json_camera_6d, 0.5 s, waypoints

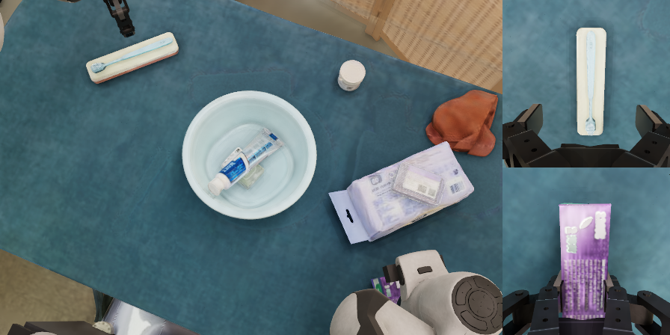R 264 264 927, -2 31 95, 98 -17 8, 30. L -247 -292 979, 0 28 96, 39 88 -25, 85. Camera 1030, 0 -28 -96
{"right": {"position": [0.264, 0.264, 0.927], "rotation": [-0.190, -0.935, 0.299, 0.981, -0.174, 0.082], "gripper": 0.030}, "left": {"position": [-0.247, -0.292, 0.979], "rotation": [0.920, -0.376, 0.113, 0.393, 0.884, -0.253], "gripper": 0.085}}

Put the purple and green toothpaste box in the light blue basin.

{"right": {"position": [0.195, 0.150, 0.851], "rotation": [-0.417, -0.861, 0.292, 0.904, -0.358, 0.235], "gripper": 0.000}, "left": {"position": [-0.247, -0.292, 0.979], "rotation": [0.919, -0.376, 0.115, 0.393, 0.884, -0.252], "gripper": 0.085}}
